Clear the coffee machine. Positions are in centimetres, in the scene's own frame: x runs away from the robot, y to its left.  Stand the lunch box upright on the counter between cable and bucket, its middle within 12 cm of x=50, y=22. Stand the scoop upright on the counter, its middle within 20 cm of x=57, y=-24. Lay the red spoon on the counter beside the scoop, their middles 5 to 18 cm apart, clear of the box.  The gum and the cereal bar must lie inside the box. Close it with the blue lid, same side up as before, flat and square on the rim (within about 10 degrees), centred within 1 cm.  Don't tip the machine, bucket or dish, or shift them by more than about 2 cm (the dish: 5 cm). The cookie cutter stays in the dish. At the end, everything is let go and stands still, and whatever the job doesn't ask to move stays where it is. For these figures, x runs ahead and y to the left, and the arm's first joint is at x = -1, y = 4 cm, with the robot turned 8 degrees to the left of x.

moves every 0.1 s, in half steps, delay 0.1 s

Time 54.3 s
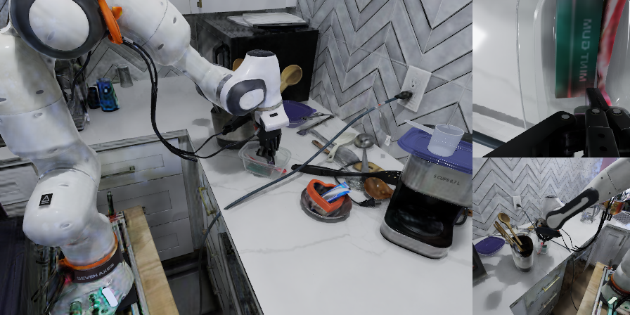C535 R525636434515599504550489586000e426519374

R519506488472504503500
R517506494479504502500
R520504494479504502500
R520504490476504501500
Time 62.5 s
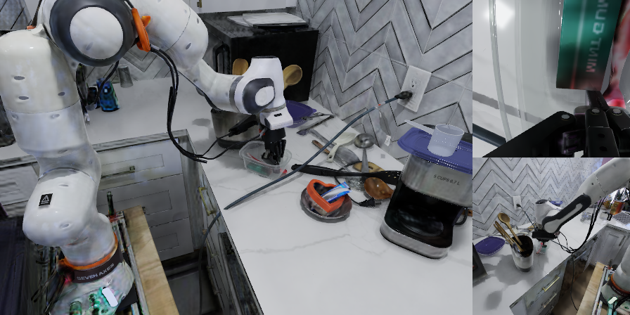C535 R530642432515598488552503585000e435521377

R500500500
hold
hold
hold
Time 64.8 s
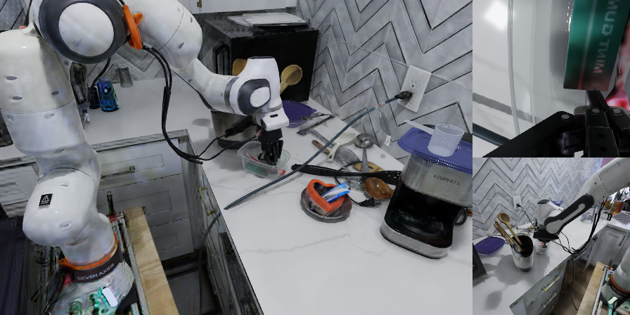C535 R527642430516598488553502585000e432520376

R500476500
R487468505505502509500
R473464509508506516500
R452468516508506520500
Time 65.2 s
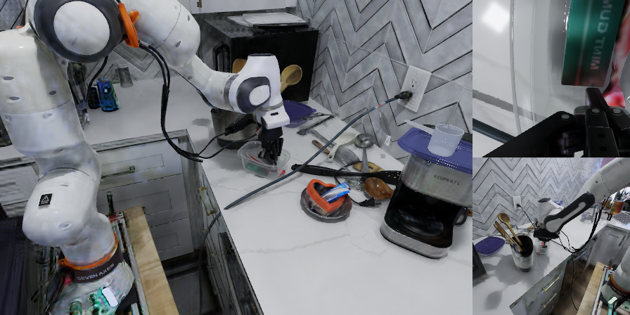C535 R526639431514599491553500585000e431520376

R439474522506504521500
R428482530504502521500
R422490536503502519500
R422496527502500517500
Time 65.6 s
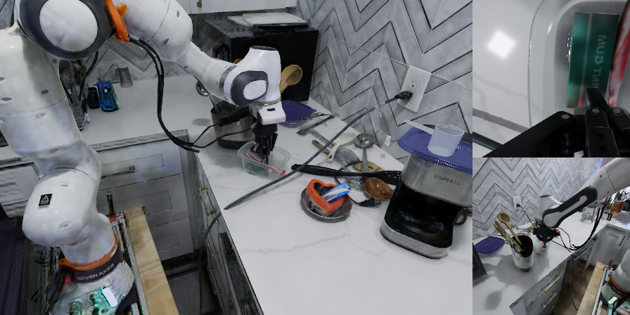C535 R517636435504600496555501583000e427519375

R423500517500500513500
R437500496498498510500
R450500481498498505500
R459498469
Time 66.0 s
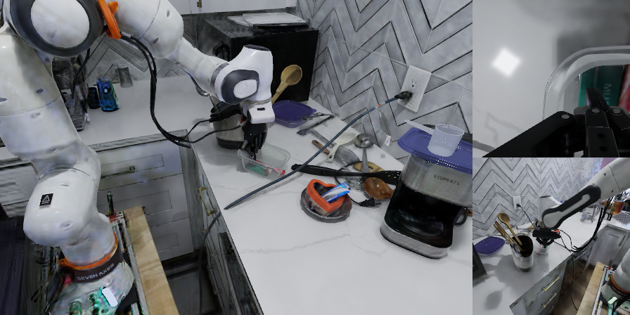C535 R510637437499600498555502583000e423518375

R465496466
R482472478
R496452493
R500432500495500489500
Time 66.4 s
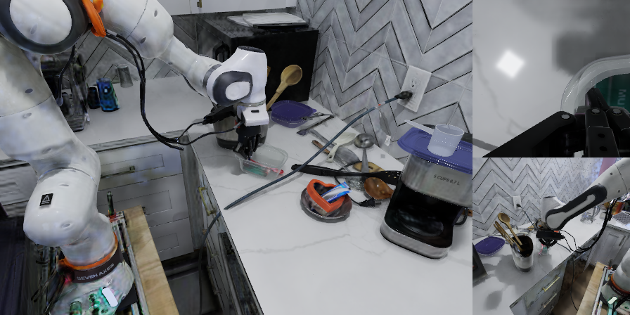C535 R506636434499600498555502584000e418517374

R496420500492500480500
R487412497487498466500
R478412491482500455500
R474436484478504448535
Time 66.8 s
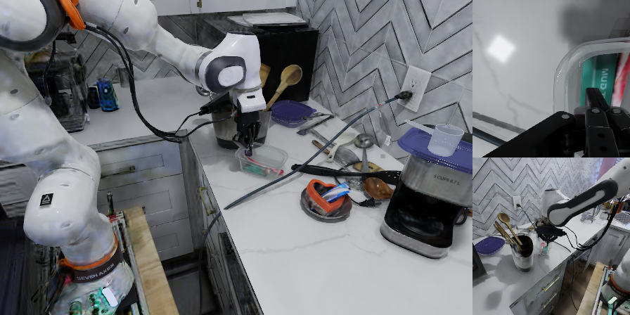C535 R507625434510599497553498584000e409517372

R477460482478506444535
R485484479478508444532
R494498479480508443522
R500502478480510443513
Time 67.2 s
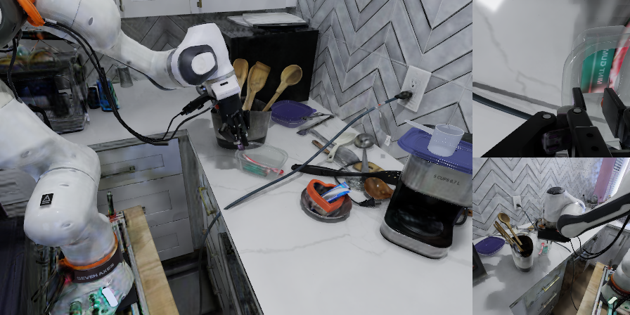C535 R503619433534593486553493584026e394518371

R505500479480510443500
R504498482482510442500
R506494486482508442500
R505490488482506442500
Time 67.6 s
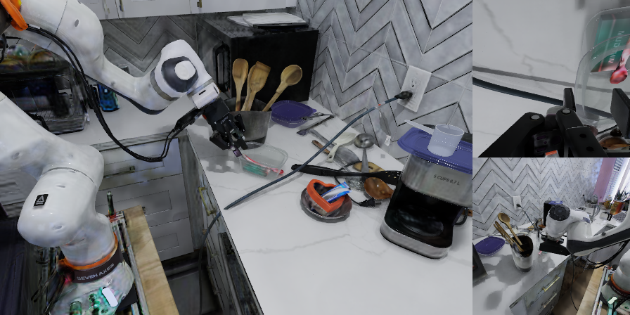C535 R502622429559577474554488583035e383522376

R506488490482506444500
R507486496486504451500
R507484501489504456500
R511482508495502469500
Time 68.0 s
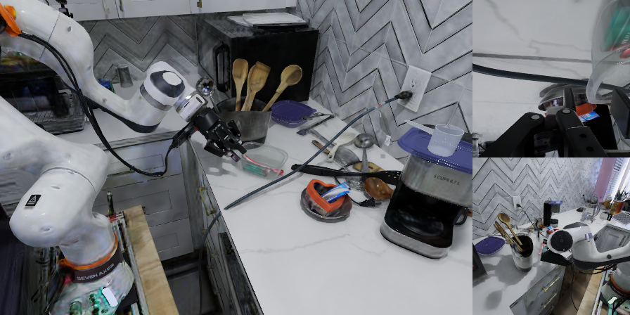C535 R501623427572561465554484583035e375527382

R511480512498500479500
R511480517503498487500
R508482520503498492500
R507484523504496494500
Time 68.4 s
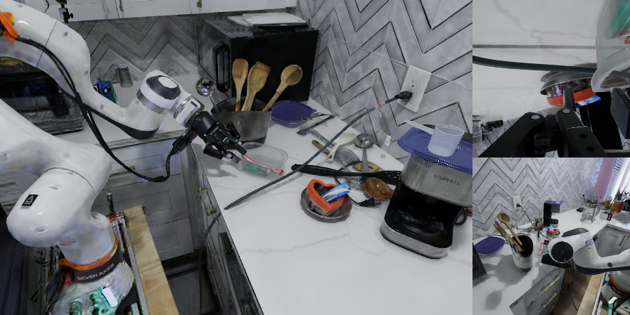C535 R502622425576553463553482583035e371530385

R507486523504496494500
R505488522504496494500
R503490519
R502494513
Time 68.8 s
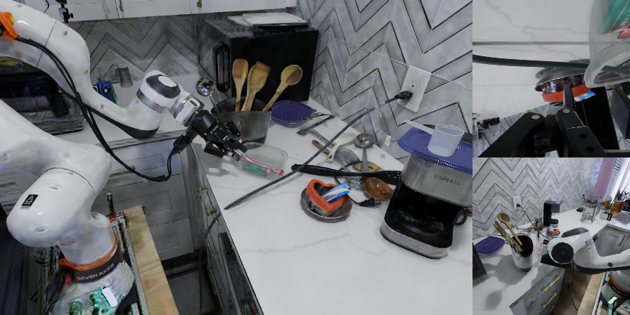C535 R503621427578552464552480583035e371530385

R500498509
R500502504
R498504501
R500504500
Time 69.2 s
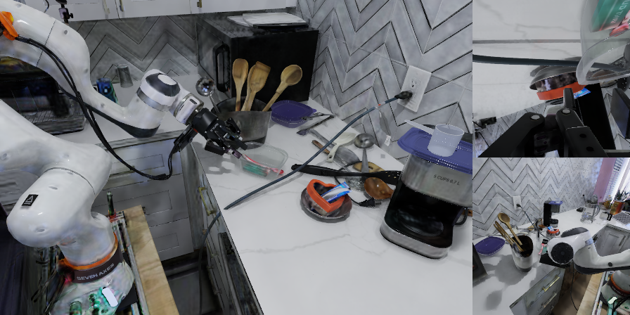C535 R503620428578551465551479583035e371530385

R499504498
R499504498
R499504498
hold
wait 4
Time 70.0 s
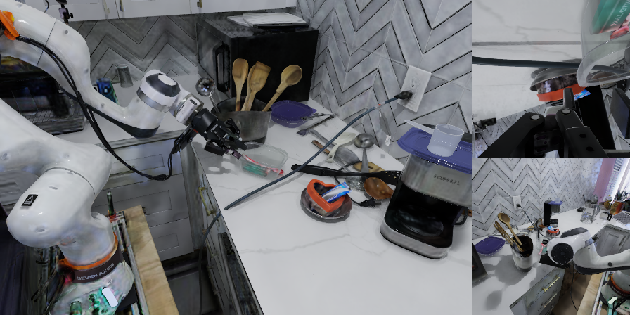C535 R503620428578552465551479583035e371530385

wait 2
R508512498500504500500
R514522497
R515526499500506500500
R517526503
R515522508
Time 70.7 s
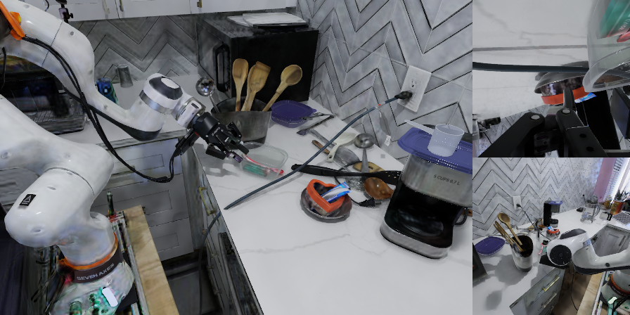C535 R504623427578551463553479582035e373530388

R514520509503502501500
R514518509
R511512508
R511512508
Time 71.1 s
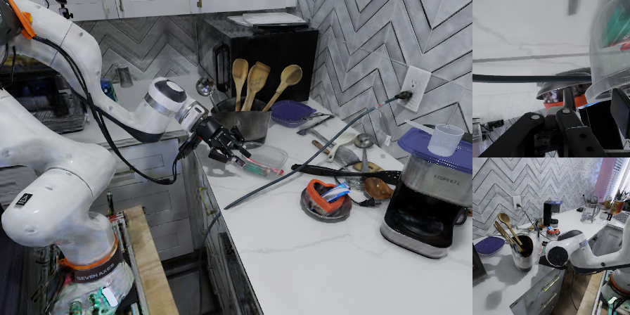C535 R506627426577551462554479581035e376530391

R510512506
R508512507
R508508507
R506502508
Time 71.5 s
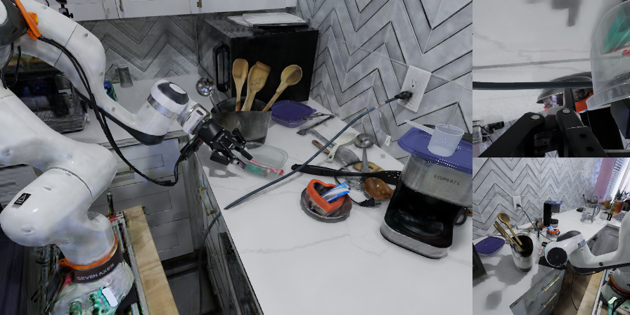C535 R506629426577551462554479581035e377530392

R505500509
R502498508
R502498508
R503500505
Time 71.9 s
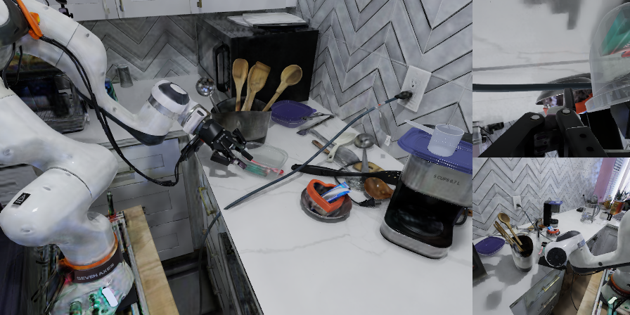C535 R507629427577552462554479581035e377530393

R502500504
hold
hold
hold
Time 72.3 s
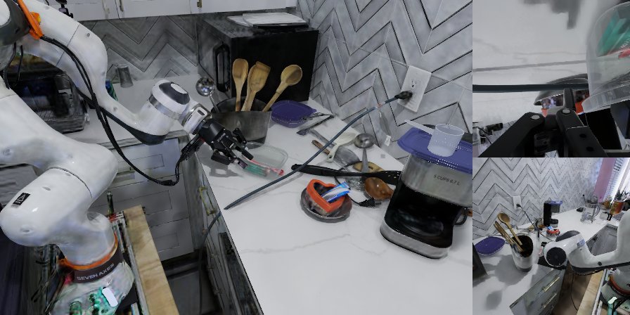C535 R507629427577552462554479581035e378530393

hold
R500500500498502501465
R500500500498502501465
R500500500498502501468
R499498498500502500478
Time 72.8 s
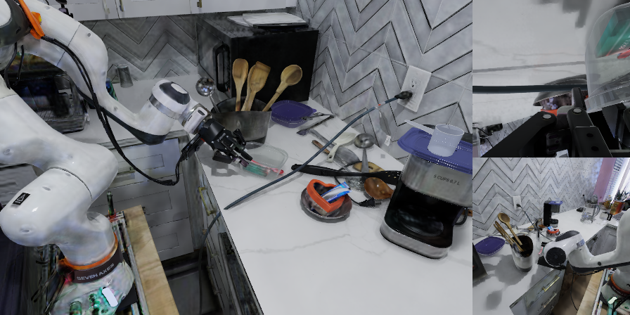C535 R507629428577552463554479581016e378530393

R498498496500502500488
R498498496498502501493
R498498496498502501493
R498498496500502500493
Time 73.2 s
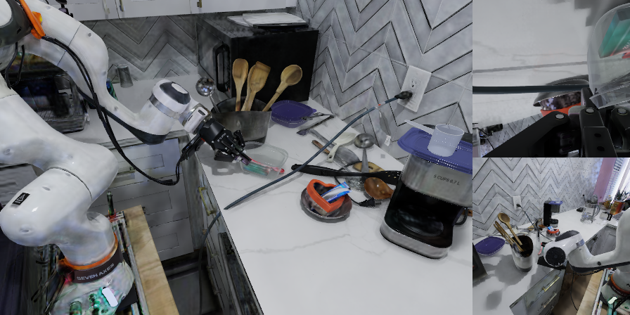C535 R507629428577552462554479581007e378529393

hold
hold
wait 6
R500484500503500496493
R501468502508500494493
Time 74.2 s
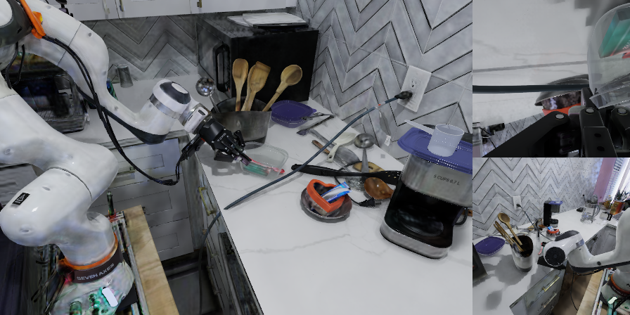C535 R507629427576552462555479581007e378529393

R506444495505502488493
R509426486500502482493
R515406472492504475493
R521388462485504472493
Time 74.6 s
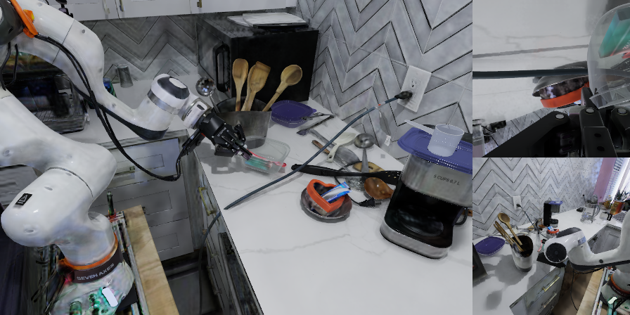C535 R508622427578550462555474579007e376530391

R535382446477504464493
R549382434472502458493e422570540
R560390424467502454493e428584566
R567400412466504450493
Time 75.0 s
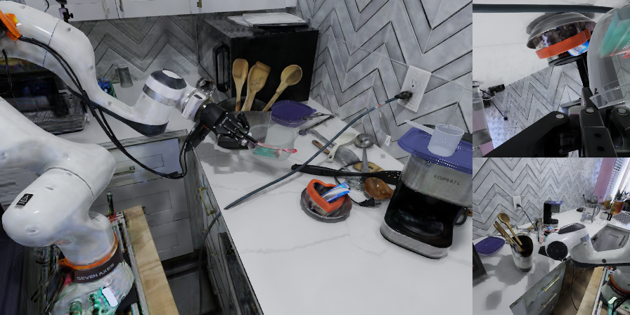C535 R513607421583535456554472579007e369534391

R552424435458498461493
R534448460451494475493
R510472497447492493493
R495488521446490508493
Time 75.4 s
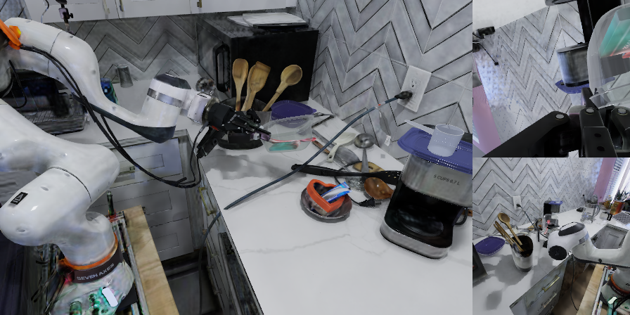C535 R519597412586513450552479583007e364542400

R487494531443490516493
R486496539442492518493
R476512550455490518493
R466532560468488516493
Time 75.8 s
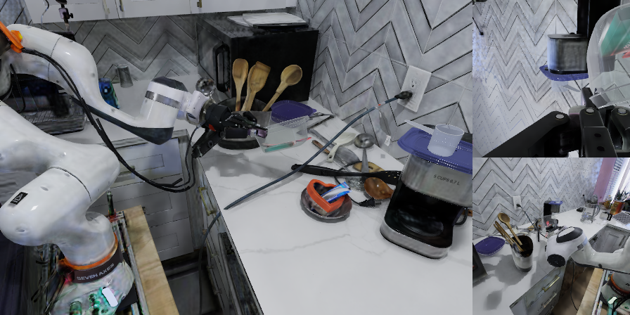C535 R517596416587506451549502587007e362545401

R470536551480490513493
R475546535502494517493
R484550522522498520493
R488556515535500525493
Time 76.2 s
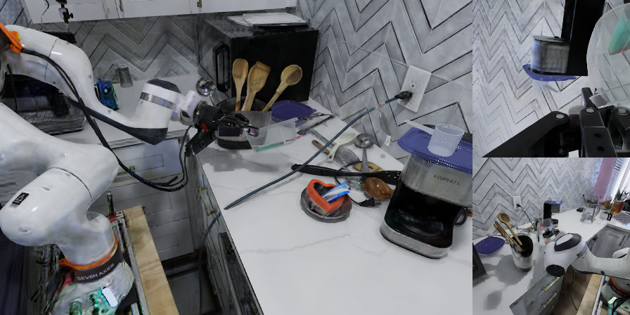C535 R512601423589509455545509589007e362543398

R490562516541500528493
R490566516547498530493
R490570516550498531493
R489574514551498530493
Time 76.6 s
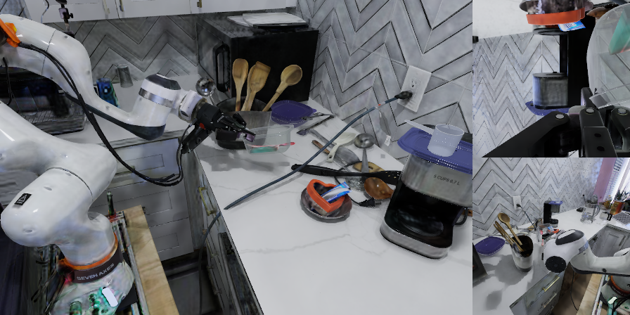C535 R510607425587526457545497589007e365538394

R487574514552498527493
R487578509543498523493
R488574506533496517493
R491568505523496510493
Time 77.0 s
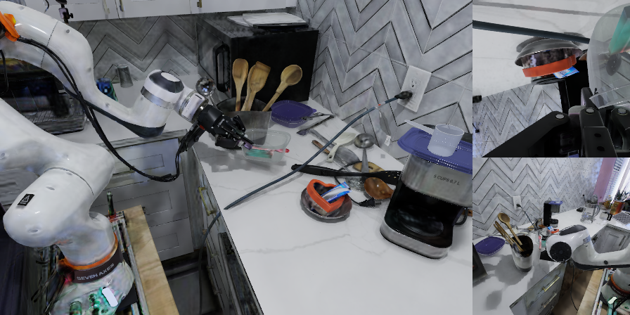C535 R509615427582545465546482587007e369532389

R493554504517498507493
R496544502511498503493
R501538502505498502493
R504536503
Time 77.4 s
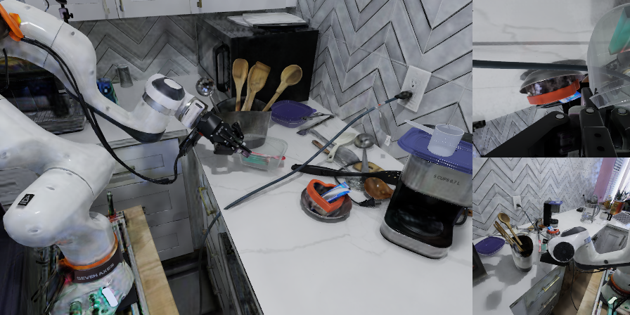C535 R507622428580551469547477585007e372531389

R505534502
R505528502
R507526501
R507526501498496501493
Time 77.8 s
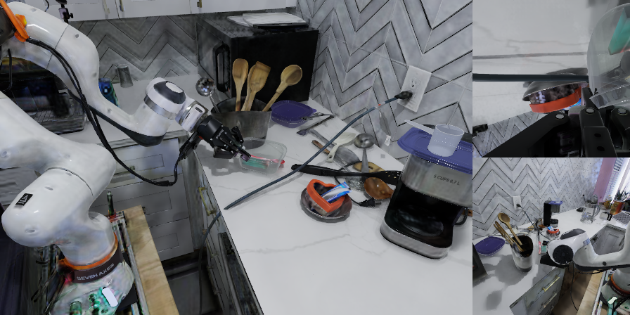C535 R507626428580551469548477585007e373531391

R507526501
R505522502
R506516504
R507512505
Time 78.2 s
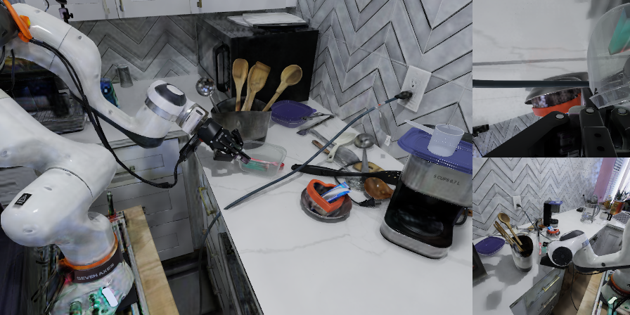C535 R507627427579551468548479585007e373532392

R509510504
R509510504
R508508503
R504506500
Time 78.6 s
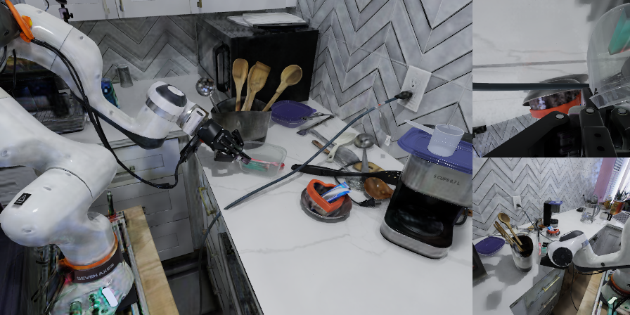C535 R507628428580551469547478585007e373532393

hold
hold
hold
hold
